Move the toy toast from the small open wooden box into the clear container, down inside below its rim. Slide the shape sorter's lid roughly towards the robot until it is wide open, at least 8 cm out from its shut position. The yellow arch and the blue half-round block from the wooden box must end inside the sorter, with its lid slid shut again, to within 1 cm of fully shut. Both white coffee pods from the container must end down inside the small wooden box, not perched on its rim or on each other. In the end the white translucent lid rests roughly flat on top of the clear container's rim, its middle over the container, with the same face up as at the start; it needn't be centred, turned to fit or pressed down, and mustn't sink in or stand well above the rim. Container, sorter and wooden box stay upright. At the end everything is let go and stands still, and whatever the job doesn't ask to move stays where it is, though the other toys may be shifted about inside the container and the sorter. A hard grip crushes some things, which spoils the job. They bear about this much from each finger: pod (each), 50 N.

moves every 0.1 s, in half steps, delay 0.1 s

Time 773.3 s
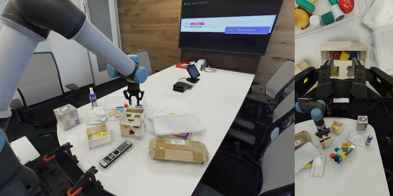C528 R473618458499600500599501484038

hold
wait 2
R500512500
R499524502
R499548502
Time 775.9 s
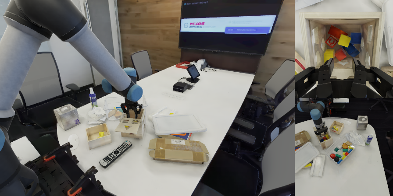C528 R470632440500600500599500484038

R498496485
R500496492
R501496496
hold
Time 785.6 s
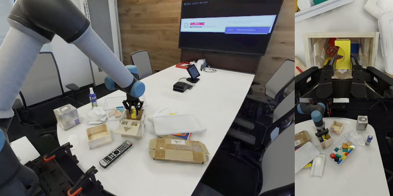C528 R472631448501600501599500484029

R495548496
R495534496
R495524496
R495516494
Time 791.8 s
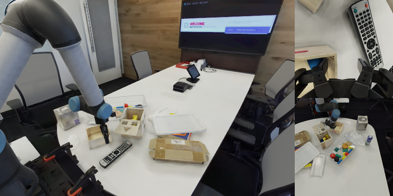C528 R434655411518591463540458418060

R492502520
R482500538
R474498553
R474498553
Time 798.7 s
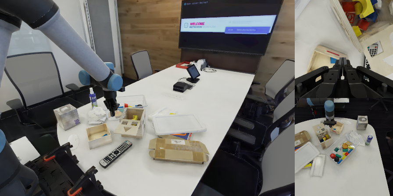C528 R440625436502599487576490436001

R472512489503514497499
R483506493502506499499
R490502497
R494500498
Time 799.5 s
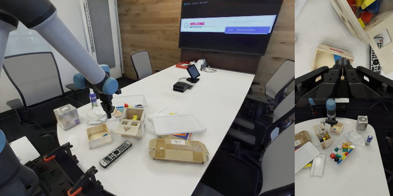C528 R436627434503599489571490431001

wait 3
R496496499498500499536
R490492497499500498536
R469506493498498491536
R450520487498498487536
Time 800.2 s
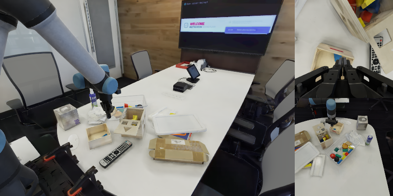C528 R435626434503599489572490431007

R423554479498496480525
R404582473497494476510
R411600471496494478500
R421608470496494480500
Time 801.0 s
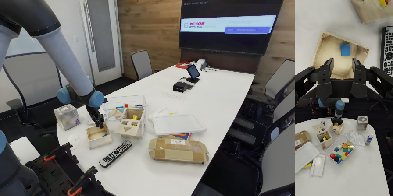C528 R420642430517598487572478434038

R496526493
R497516495
R499510496
R499508496
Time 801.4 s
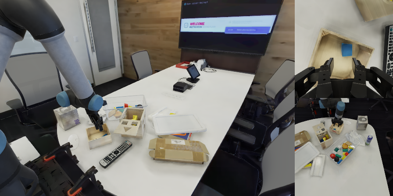C528 R420645429519597487572477434038

R499506496
R499506496
R499504498
hold
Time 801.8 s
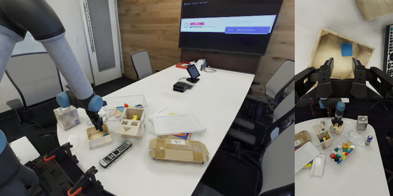C528 R419646429519597487572477434038

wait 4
R509508498501500502500
R518520497
R529540494503500505500
R538560491
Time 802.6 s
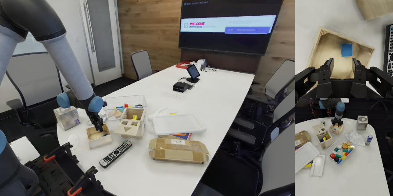C528 R420647429518597487572478434038

R535566490
R530566490501498502500
R523554494
R516542496
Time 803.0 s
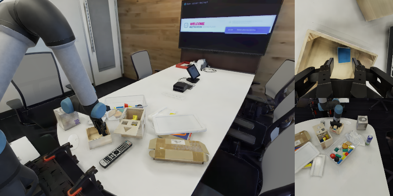C528 R424654427517598487572479434038

R511530499
R508520500
R506512502
R505506504
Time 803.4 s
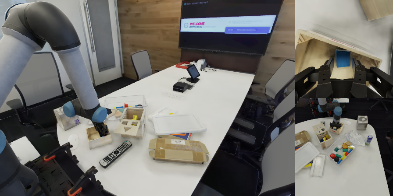C528 R425659426517598487573479435038

R505502504
R505500504
R505500504
R503500503
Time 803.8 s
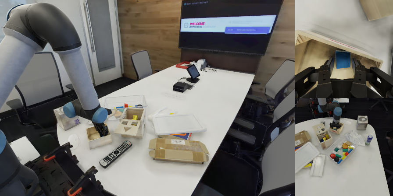C528 R425659426517598488573479435038

hold
hold
hold
hold
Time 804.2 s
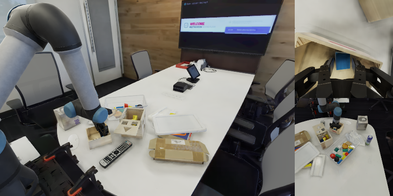C528 R426659427517598488573479435038

hold
R498500499500500500462
R498498499500500500462
R498498499500500500462
hold
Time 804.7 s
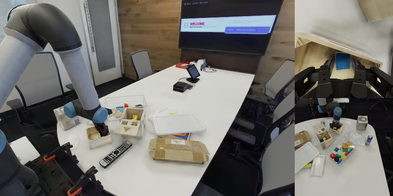C528 R426659427517598488573479435033

R498484499500500500472
R501472498500500500472
R502428501499500502472
R506390502
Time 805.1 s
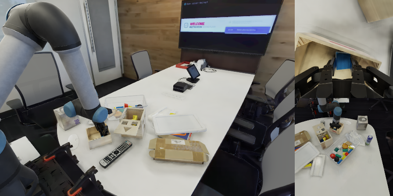C528 R426658427517598488573479435028

R521344506498494506490
R534308510496488507490
R563310521493480510490
R585320530489472515490
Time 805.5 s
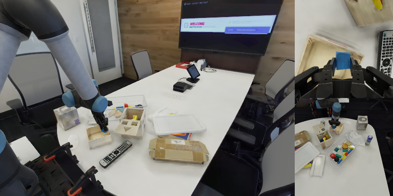C528 R428642428515598487575480436028

R620354545487460521490
R650384556486450527490
R676410566484442533490
R694428571485436537490
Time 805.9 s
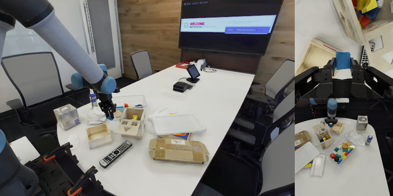C528 R440624433509598484585484449028

R683452564485440535490
R669474556488446534490
R629498537492458527490
R594516522494470519490
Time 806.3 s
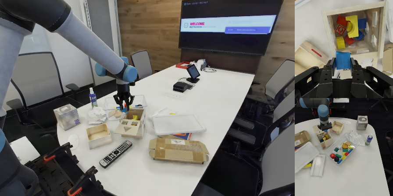C528 R462617441500598479596494473028

R557522511497482511490
R532522504498490508490
R516516501499494504490
R509510498
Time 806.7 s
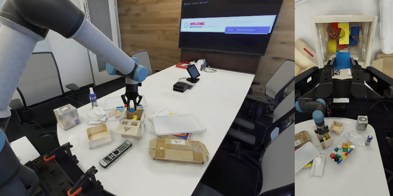C528 R470619443496597477598500482028

R504506499
R502504499
hold
hold
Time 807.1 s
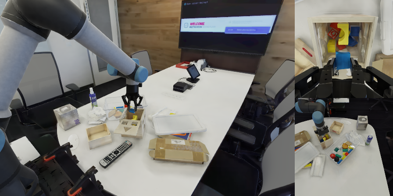C528 R471620443495597476599501483028

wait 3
R501514498
R500528494
R498554487
R496578480
R493594475
R492602472
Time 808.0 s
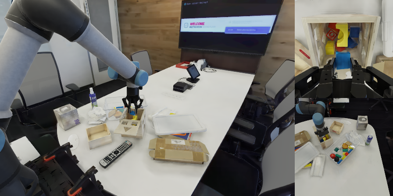C528 R471626442496597477599500483028

R494592473
R492580477
R494562479
R495546484
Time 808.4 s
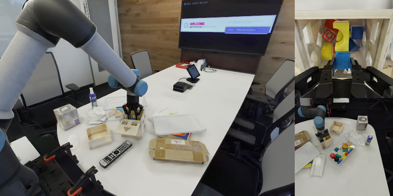C528 R471636439496597477599501483028

R495532488
R497522491
R496514493
R496510493
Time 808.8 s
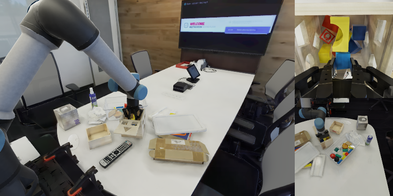C528 R471641438496597477599501483028

R495506494
R495504494
R497504495
R497502497
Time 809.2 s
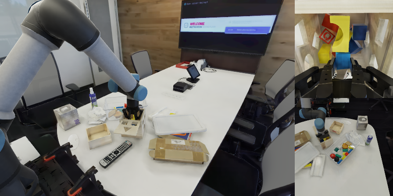C528 R471642438496597477599501483028

hold
hold
hold
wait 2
R500498500500500500514
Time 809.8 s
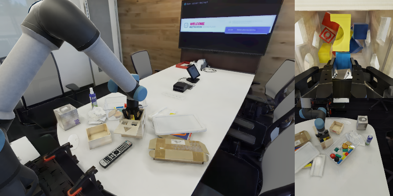C528 R470642437495597476599501483028

R499498502500500500506
R501488504500500500506
R502478507500500500506
R502448513
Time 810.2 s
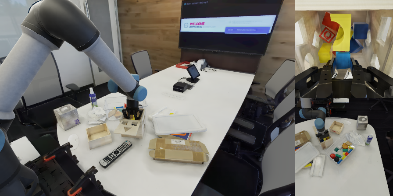C528 R470642437495597476599501483033

R506418521
R505404510502500499500
R502398499505500497500
R496410463511500497500
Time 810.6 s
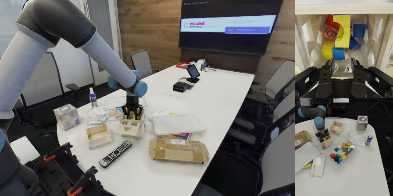C528 R470635438495597476599501483034

R491424433514500496500
R482432386520500496500
R476438351525500495500
R472440324529500494500
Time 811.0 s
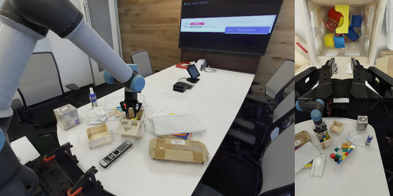C528 R469625431496598481599501483034

R470442311531500495500
R470454324529500494500
R471464341525500495500
R477478376520500496500
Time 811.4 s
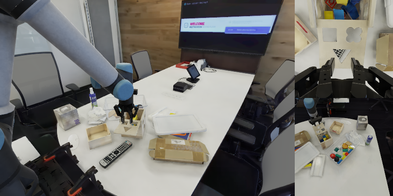C528 R466619410498600492599501483034

R482490407516500496500
R489498440509500497500
R495504463507500498500
R498504480
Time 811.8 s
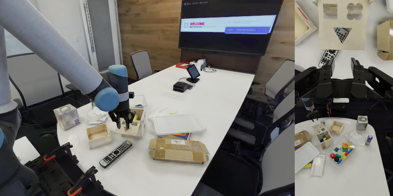C528 R463617397499600499599501484034

R501502490
R501500496
hold
hold
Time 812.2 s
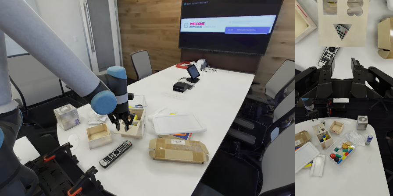C528 R463618395499600500599501484034

hold
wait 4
R500516500
R500532500
R500562500
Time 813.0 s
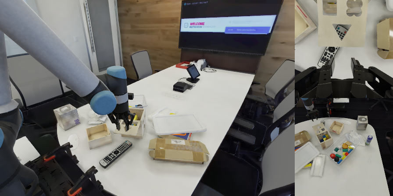C528 R463618395500600501599500484034

R498588499
R499586498
R497576497
R498554506
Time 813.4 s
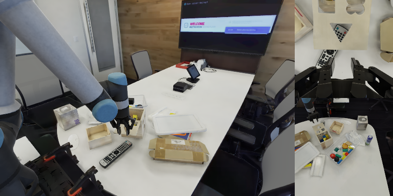C528 R464626396500600501599500484034

R500534515
R504520541
R510510564
R514506586
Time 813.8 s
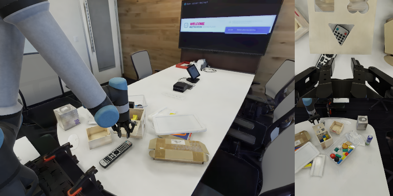C528 R464631397500600501599500483034

R517504601
R517504610
R518504614
R517504608
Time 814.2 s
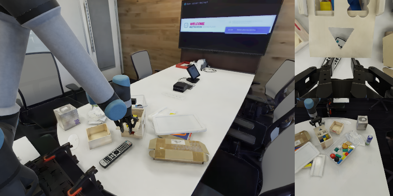C528 R466631408500600501599500483034

R515502601
R512502583
R511502568
R508504550
